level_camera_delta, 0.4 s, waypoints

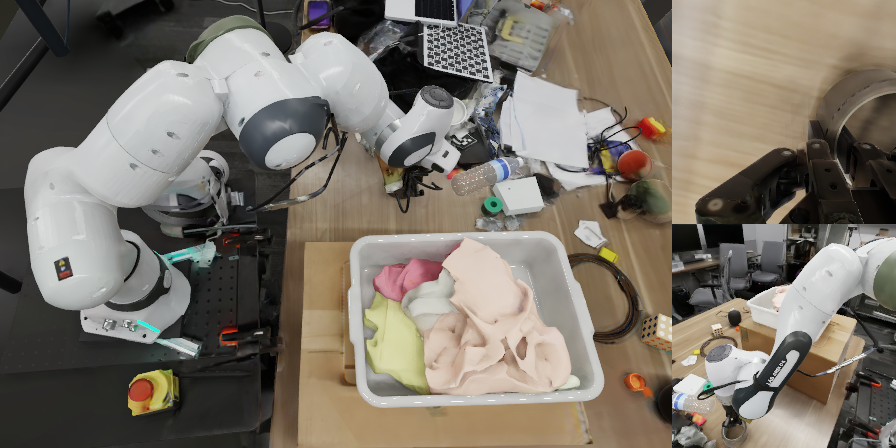R 197 973 603, 0 100 0, -24 0 97, 9. Camera 1008, 1 89 46, 100 -1 0

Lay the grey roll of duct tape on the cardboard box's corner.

R448372464500507500491
